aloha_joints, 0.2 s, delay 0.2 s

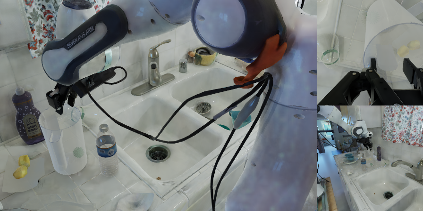R joints -7 8 17 -120 3 147 -11, 638 118 231, 30 12 -95, -32 95 2, 47. Camera -95 393 764, 60 -54 -59, -67 -74 0
[-0.123, 0.136, 0.294, -2.090, 0.052, 2.558, -0.187, 0.53]

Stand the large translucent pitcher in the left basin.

[-0.101, 0.119, 0.250, -2.061, -0.026, 2.443, 0.148, 0.52]
